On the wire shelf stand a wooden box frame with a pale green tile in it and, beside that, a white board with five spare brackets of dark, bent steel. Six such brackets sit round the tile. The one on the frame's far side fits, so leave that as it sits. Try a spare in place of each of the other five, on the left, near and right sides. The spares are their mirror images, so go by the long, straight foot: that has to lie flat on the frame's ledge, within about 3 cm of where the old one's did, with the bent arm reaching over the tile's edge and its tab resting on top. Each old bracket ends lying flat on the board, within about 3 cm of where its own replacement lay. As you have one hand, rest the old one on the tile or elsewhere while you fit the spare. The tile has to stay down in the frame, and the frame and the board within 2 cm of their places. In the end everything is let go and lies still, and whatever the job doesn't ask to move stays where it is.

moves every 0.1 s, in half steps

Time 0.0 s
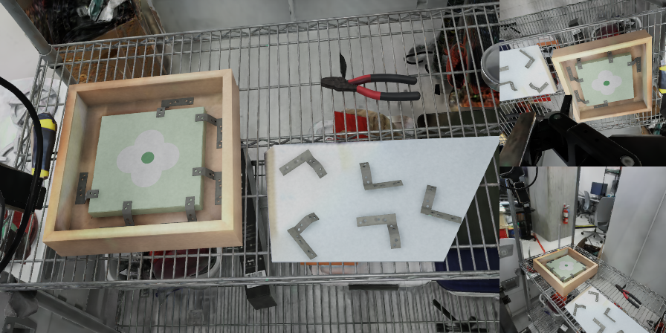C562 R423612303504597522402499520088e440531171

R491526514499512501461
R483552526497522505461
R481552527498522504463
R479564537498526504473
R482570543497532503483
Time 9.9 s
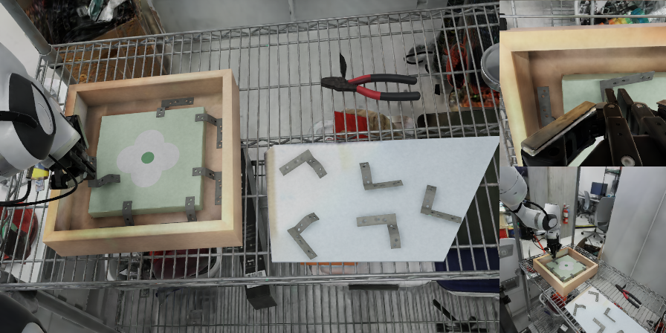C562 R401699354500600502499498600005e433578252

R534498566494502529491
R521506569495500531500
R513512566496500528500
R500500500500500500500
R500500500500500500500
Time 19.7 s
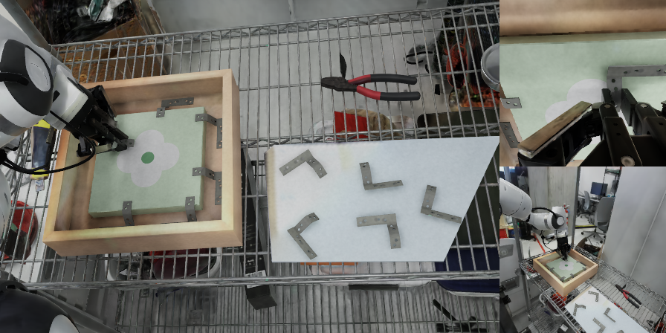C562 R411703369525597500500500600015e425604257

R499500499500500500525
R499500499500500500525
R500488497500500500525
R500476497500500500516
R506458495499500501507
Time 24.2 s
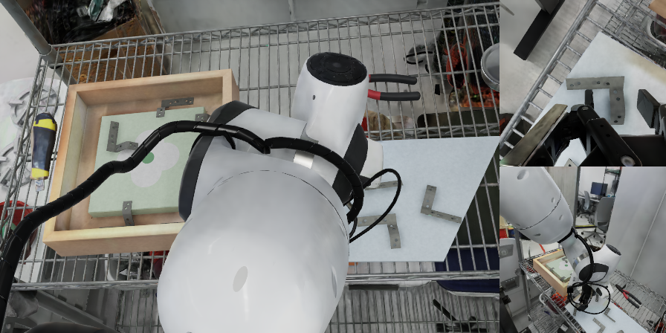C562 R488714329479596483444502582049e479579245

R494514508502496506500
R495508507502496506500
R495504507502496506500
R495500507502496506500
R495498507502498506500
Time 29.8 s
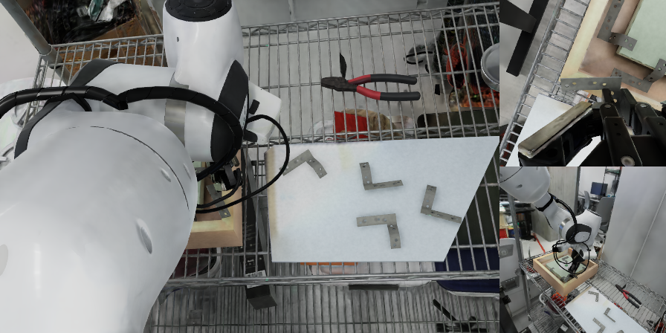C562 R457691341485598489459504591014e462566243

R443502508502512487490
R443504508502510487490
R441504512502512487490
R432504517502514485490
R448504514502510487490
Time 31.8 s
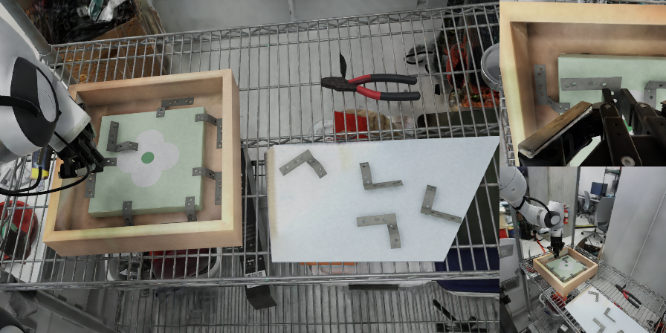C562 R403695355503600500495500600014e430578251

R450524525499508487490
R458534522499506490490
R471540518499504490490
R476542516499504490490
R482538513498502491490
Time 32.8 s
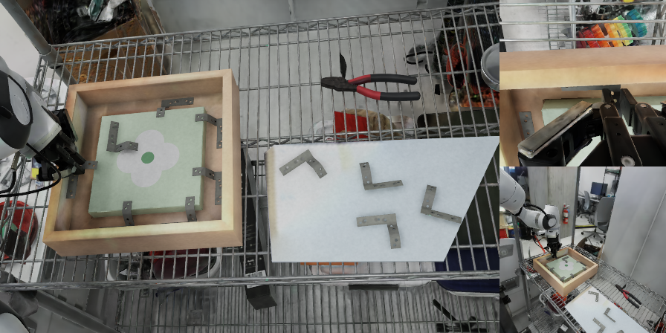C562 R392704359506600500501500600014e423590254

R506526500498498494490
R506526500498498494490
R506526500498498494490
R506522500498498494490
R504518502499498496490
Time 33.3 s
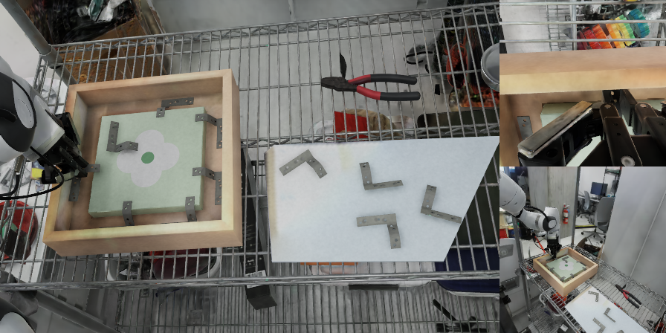C562 R392706359506600500501500600014e422592254

R504514502
R504512502
R504512502
R504512502
R504510502
R503508500
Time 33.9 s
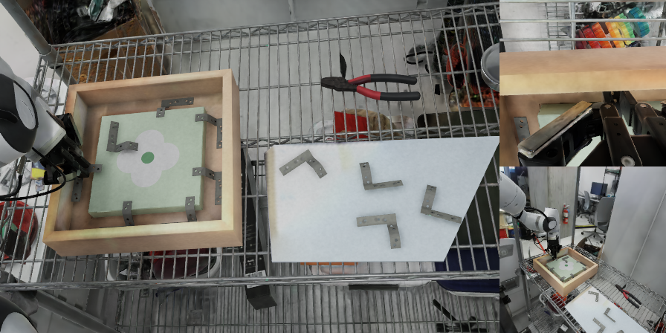C562 R393708359508600500500500600014e422593255

R501504499
hold
hold
hold
hold
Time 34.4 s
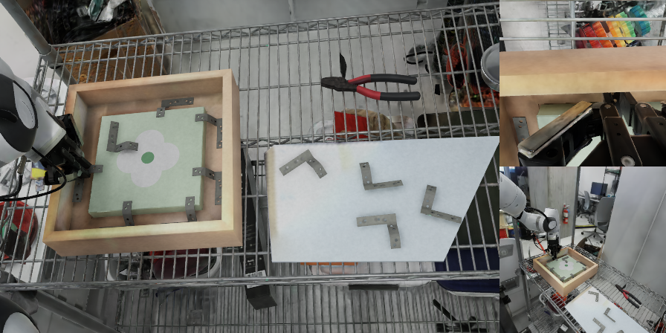C562 R393708359508600500500500600014e422594255

R501498499500500500525
R501498499500500500525
R501486499500500500525
R501476499500500500517
R502458496500498500508
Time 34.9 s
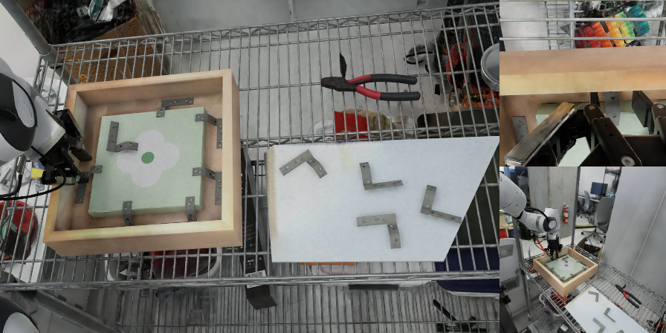C562 R393707360508600500500500600040e422594255

R503444495499496499500
R509448484497482500510
R516458473496466501510
R524474460497452503508
R530488452496446504500
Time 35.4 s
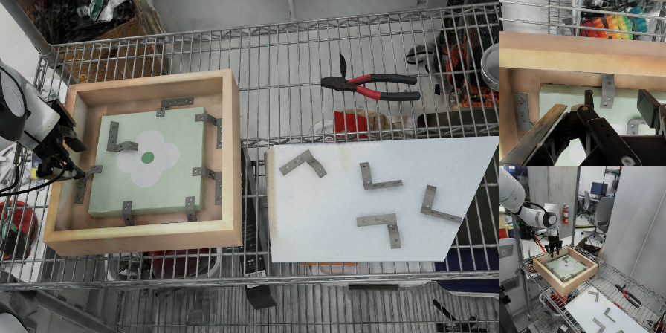C562 R394701359510599501486501599050e423589254

R531492451497442505500
R533494449497440508500
R530492449498438507500
R529490448500438508500
R529488448500436508500
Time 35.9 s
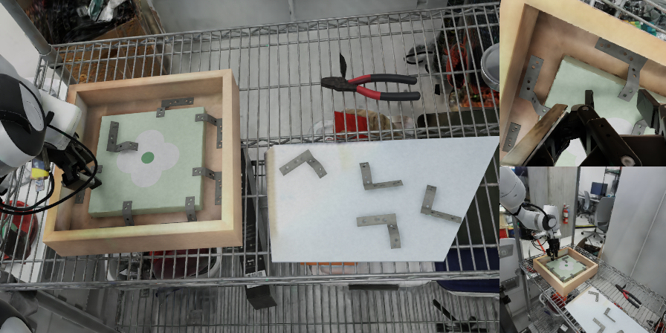C562 R400702354508600501454503589049e428581252

R527488446501436507500
R529488448501436507500
R527488446501438507500
R526488448501438507500
R527488449502438506500
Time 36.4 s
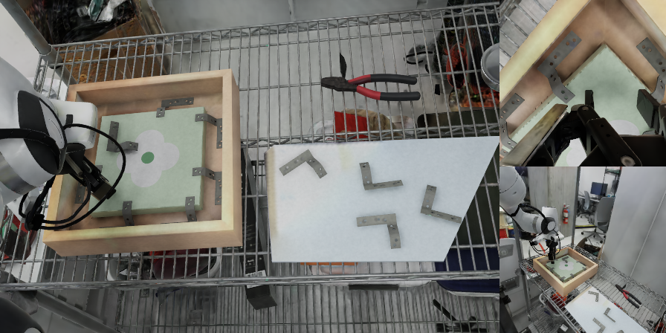C562 R405702348506600502426503567049e435575250

R527488449502438506500
R527488449502436506500
R527488449504436504500
R527490449504436504500
R527490449504438504500
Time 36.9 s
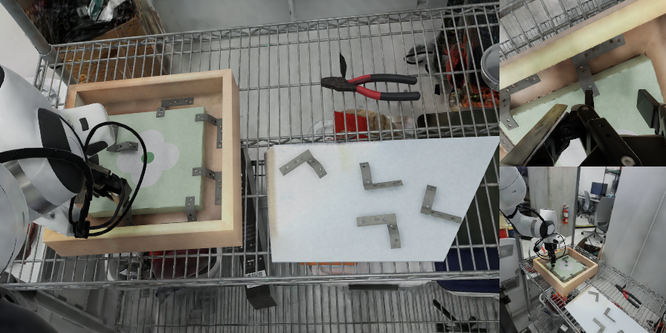C562 R410703343504600503407503536049e441570248

R526490450504438504500
R524492452504440504500
R524494455505442503500
R516502461505456503500
R509506471504470504500
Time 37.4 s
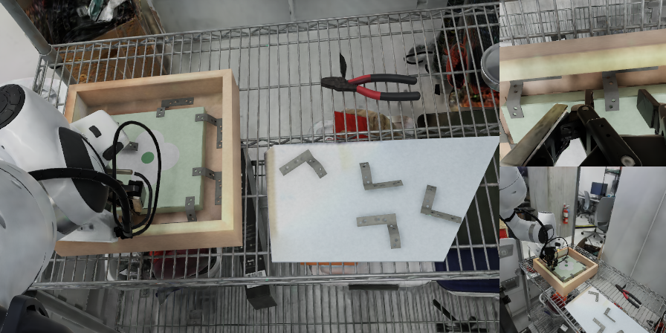C562 R414705337503600504400503507049e446568247

R501508477504480504500
R498508483505486506500
R497504487505488506500
R498508491505490506500
R499512493504492504500
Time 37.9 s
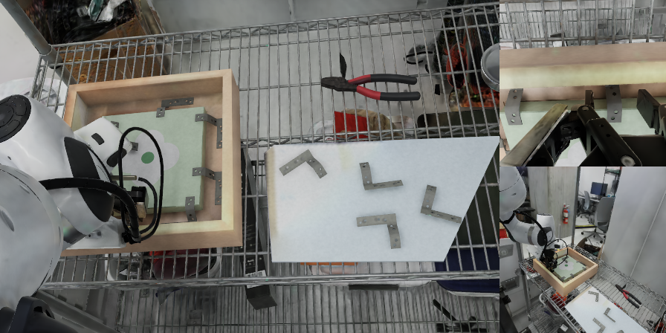C562 R415707335502600504400502502049e446568247

R498516494504492504500
R497514497504492504500
R499510499507494505500
R499504501507494505500
R500500500507494505500
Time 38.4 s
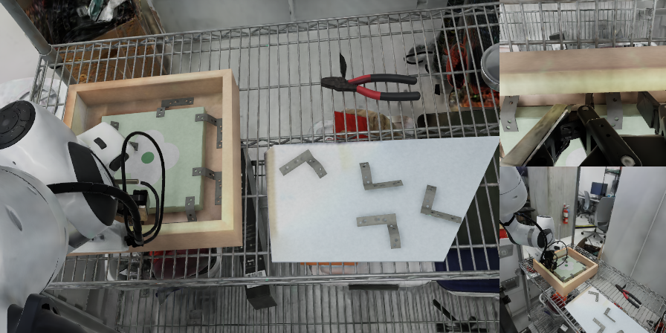C562 R414709335502600504400502502049e447569248

R500498500505494503500
R500498500505494503500
R500498497503494503500
R502498496
R502496496
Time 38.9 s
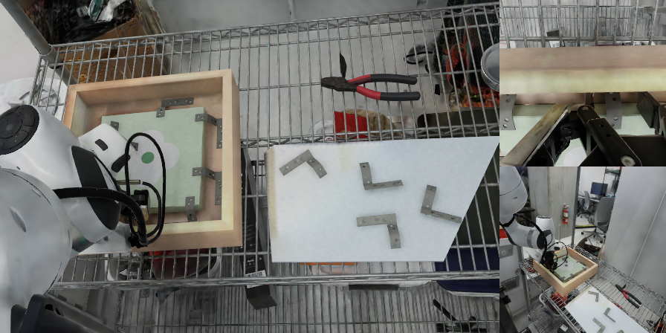C562 R414710335500600506400501499049e447569248

R502496496501500501460
R500494497500500500460
R499494496500500500460
R500494497500500500462
R500480497500500500472
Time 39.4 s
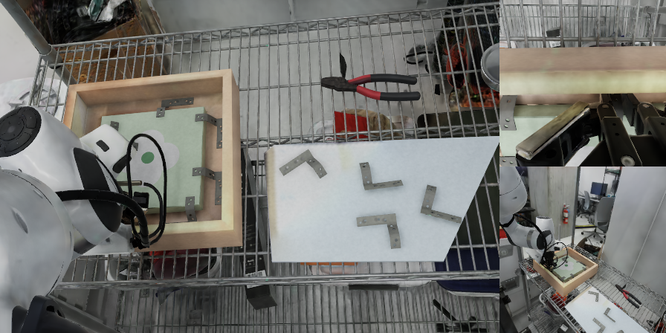C562 R414709335500600507400500499017e447568247

R499466499500500500481
R498446507499502501485
R499432514497504500485
R502440514493518504485
R503454516490530506490
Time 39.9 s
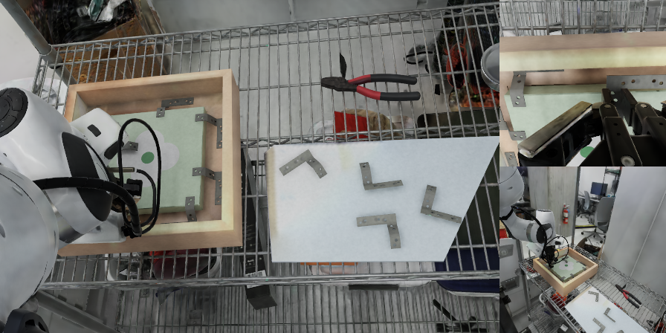C562 R415700337499600508400499502015e448564244

R502476514485542510490
R501492516484550512490
R499500517482556513490
R498506518482558513490
R495510521481560512490
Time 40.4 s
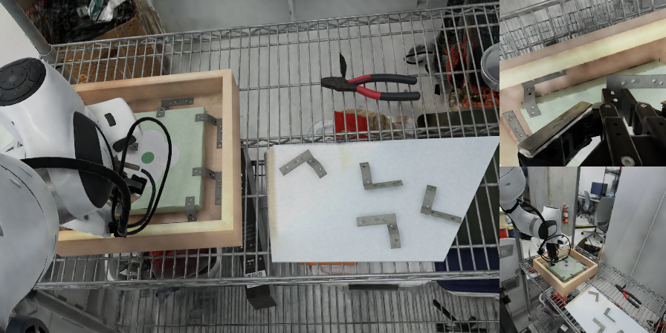C562 R417696339494600503405493530015e449563244

R494512524479560513490
R493514525478560511490
R494514527478560511490
R497516527477560510490
R496516525475560508490
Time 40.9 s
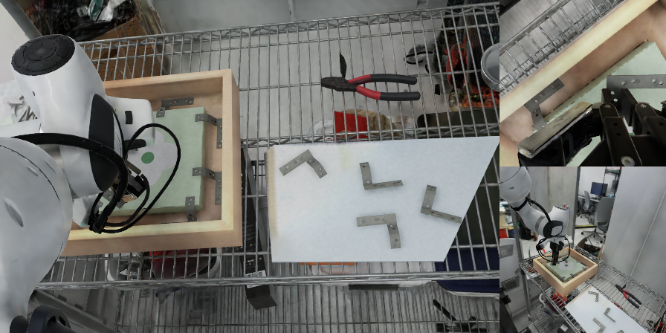C562 R417696341487599496421492561015e450566246

R496516525475560508490
R494516527474560507490
R492524524476552506490
R490530522480542504490
R488532519484532503490
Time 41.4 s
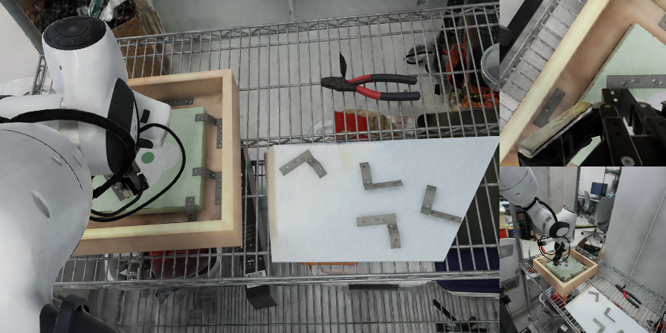C562 R419697344481598490442497582015e450571249

R486534515487522501490
R485534510490514501490
R485534508490510501490
R485534508492508500490
R488528508493508501490
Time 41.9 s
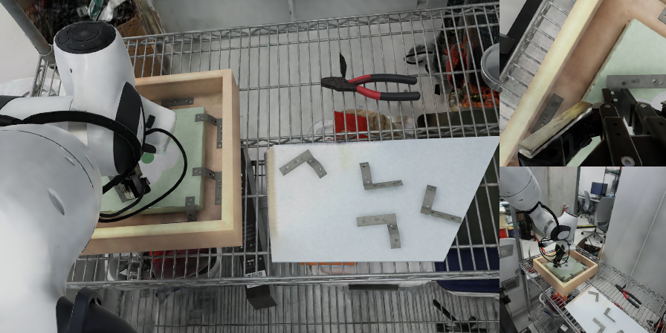C562 R419701344480597489446498584015e450574250

R488522508493508501490
R490516509494508500490
R490514509494508500490
R490514509494508500490
R488514508494506500490
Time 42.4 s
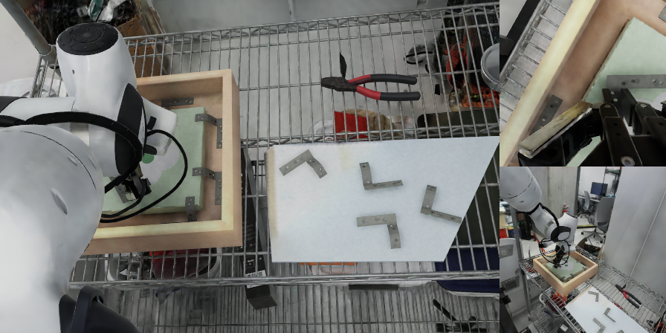C562 R418702344480597489448499585015e450575251

R490512506494506500490
R493508507
R497504505
hold
hold
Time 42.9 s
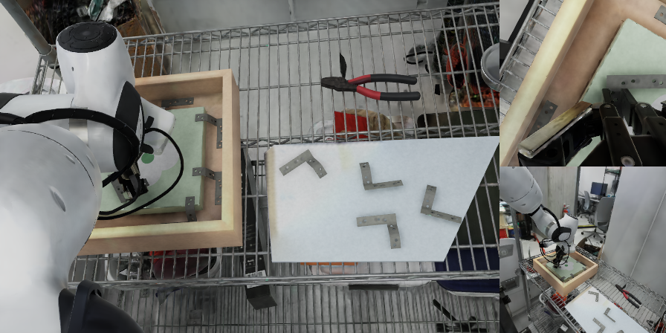C562 R417704345479597487450501586015e448578252

R501496499
R500496497
R500498497
R500498497
R500498497
R500498497
R500498497
R500498497
R500498497
R500498497
R500498497
R500498497
R500498497
R500498497
R500498497
R500498497500498500525
R500498497500498500525
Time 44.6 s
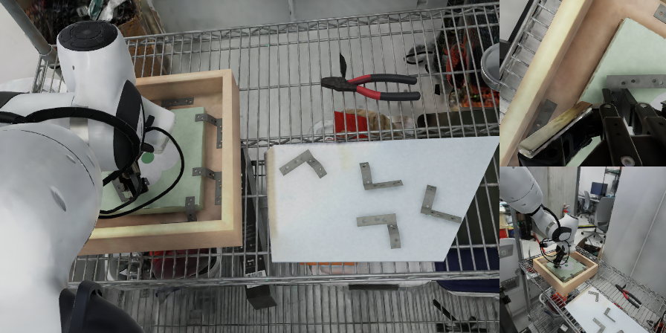C562 R417704346480597487450501586019e448577252

R500486497500498500525
R500474497500498500517
R500458500500502500508
R500448503500504497500
R496458522500516492510
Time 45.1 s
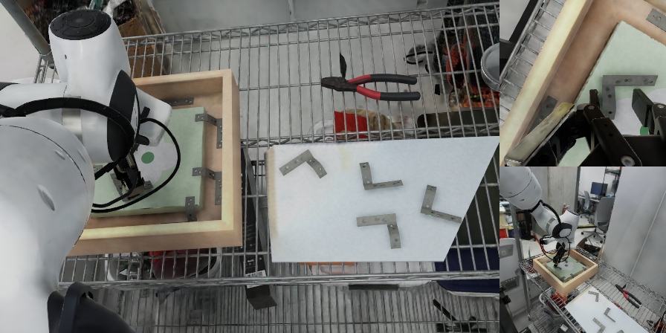C562 R417698347480597488450501587041e448576251

R491474541502530485510
R484494560504540480508
R484508576506546476500
R482518588509548474500
R486526596509550474500
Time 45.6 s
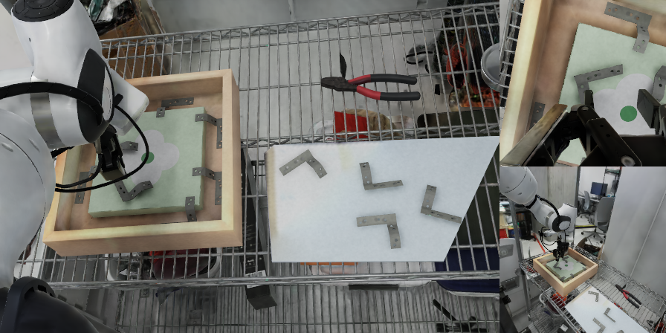C562 R414694355487599494474502597050e442576252

R491528577507536478500
R493532573507532481500
R496532571508530482500
R499530565508528482500
R500536554506520486500
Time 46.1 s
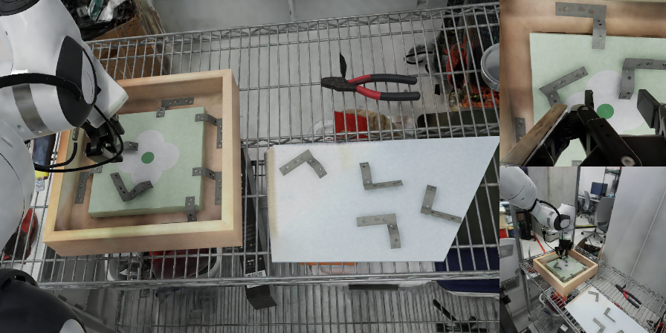C562 R412697364495600499494501600050e435585255

R500542543505512488500
R502544533505508490500
R504542529503506492500
R503534524503504492500
R502530523503502492500
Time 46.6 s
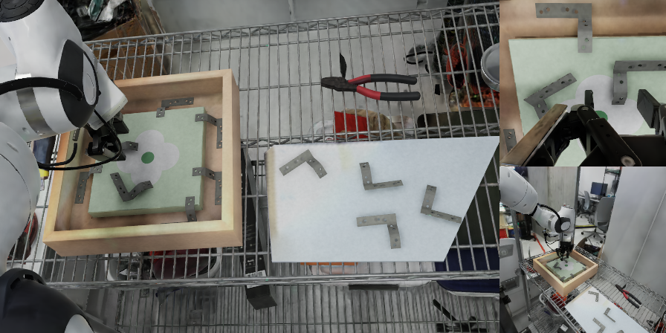C562 R412701367497600500499500600050e433591257

R502530520502502493500
R502532517503500495500
R503530516503500495500
R503526516503500495500
R502520517503500495500
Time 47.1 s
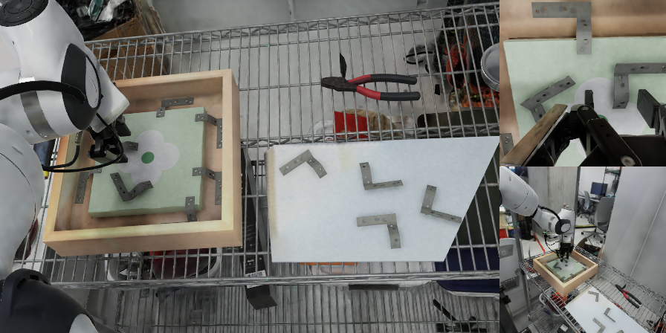C562 R412703367497600499499501600050e433593257

R502518517503500495500
R502516517503500495500
R502516514503500495500
R502516511503500495500
R501512510
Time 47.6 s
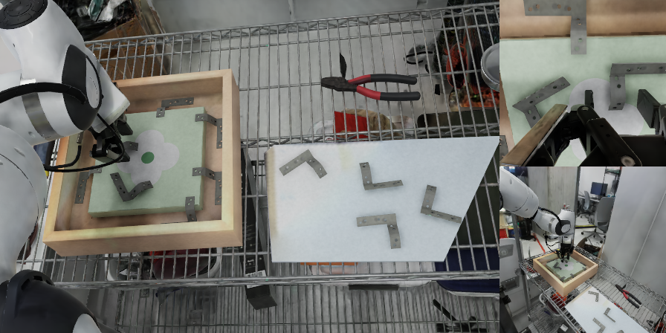C562 R412705368499600500499500600050e433595257

R501506507
R500500506
R501496501
R501496499
R500498497
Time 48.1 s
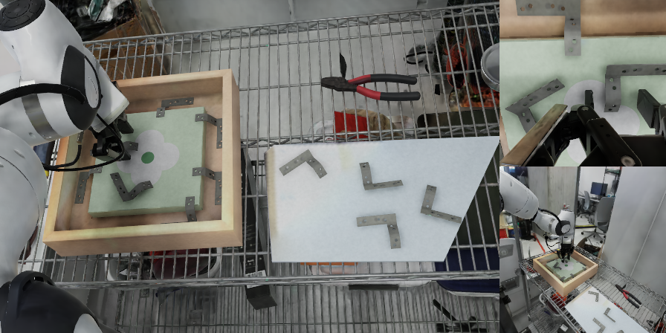C562 R412706369500600501499499600050e432597258

R502498496
R502498496
R502498496
R502498496
R502498496
R502498496
R502498496
R502498496
R500498497
R499498496
R499498496
R500498497
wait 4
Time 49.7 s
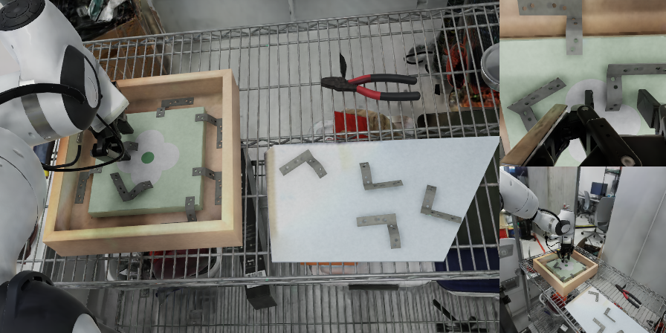C562 R412705369500600501499499600050e432596258

hold
hold
R499500499500500500460
R499500499500500500460
R499502499500500500460
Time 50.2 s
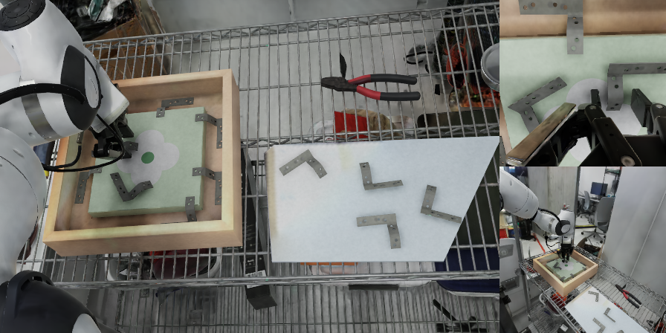C562 R412705369500600501499499600033e432596258

R499502501500500500462
R499490501500500500472
R499478501500500500481
R499462501500500500485
R499450499500500500485
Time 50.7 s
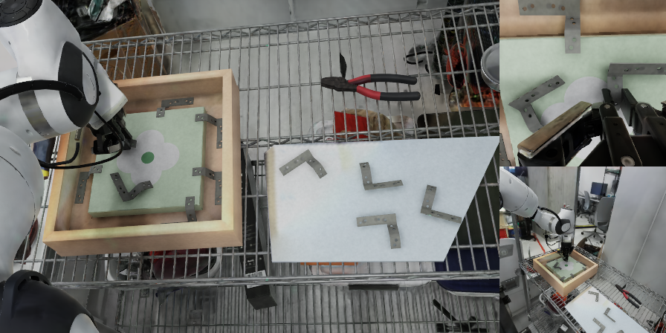C562 R412703370500600502499498600015e432595257

R499460496499500501485
R499474493
R499490490
R500500492
R499502493
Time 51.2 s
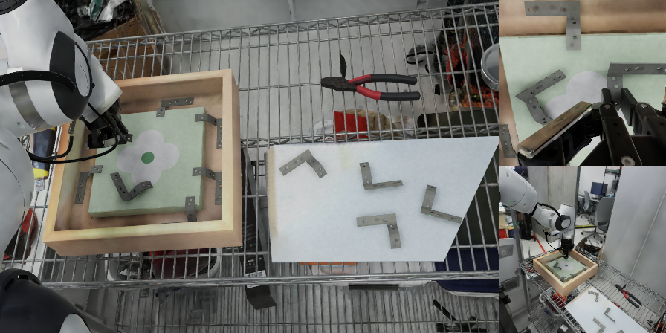C562 R412699369500600502499498600015e432592257

R499500496
hold
R497496500
hold
hold
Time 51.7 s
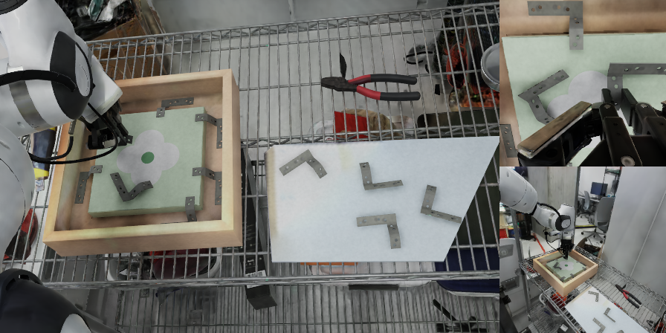C562 R412698369500600501499499600015e433591257

hold
hold
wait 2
R526498487500494500490
R554492473500488500490
R572488463500484500490
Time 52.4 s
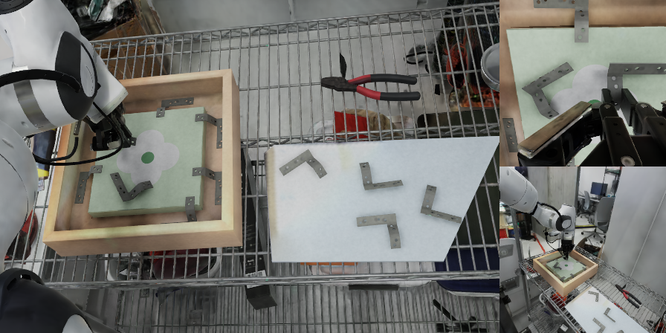C562 R416698367500600500498500600015e434589256

R583484458503482500490
R584482452503480500490
R582482448504478499490
R562486455506482500490
R563486457506482500490
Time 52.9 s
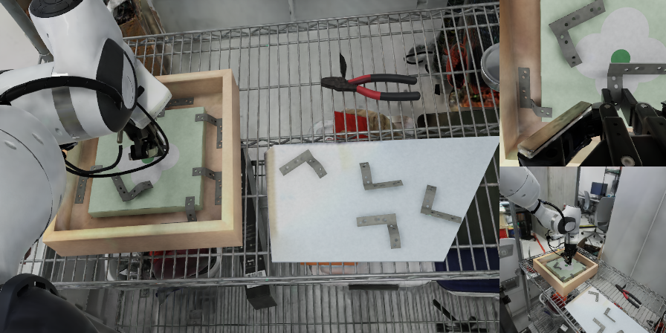C562 R431696360499600499488501599015e441578253

R568484456506480500490
R576484453506478498490
R566486463506482498490
R567486461506480498490
R570488462507478499490
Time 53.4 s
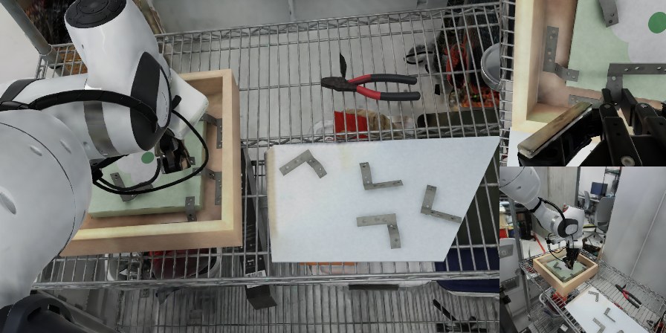C562 R444694352499600498479502598015e447570248

R579488459507476499490
R567490467509482498490
R570492467507482496490
R571494466507480496490
R579494462507476496490
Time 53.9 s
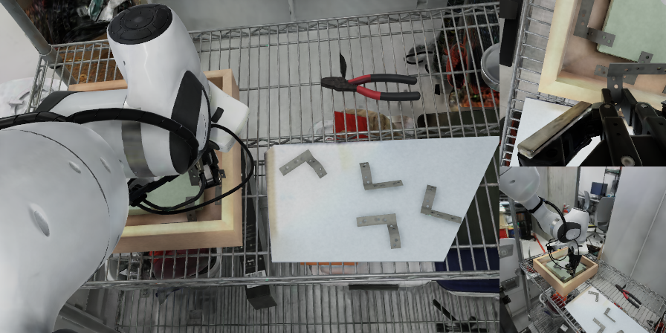C562 R457693344498600498469501595015e453564244

R568496471507480496490
R573496470507480496490
R574496472507478496490
R581498468507476496490
R568498474507480496490
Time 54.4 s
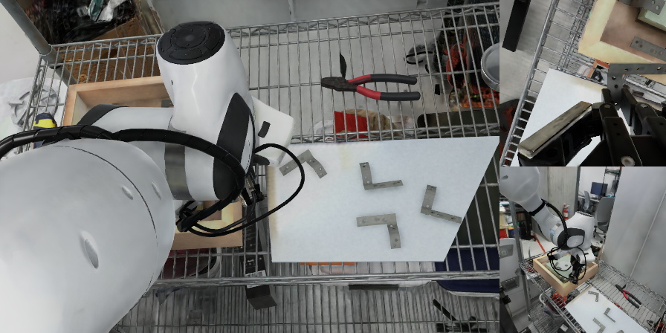C562 R470693336498600498460501591015e458560240

R569510476507482496490
R569522476507480496490
R574534475507478496490
R559528482507482496490
R559538485507484496490
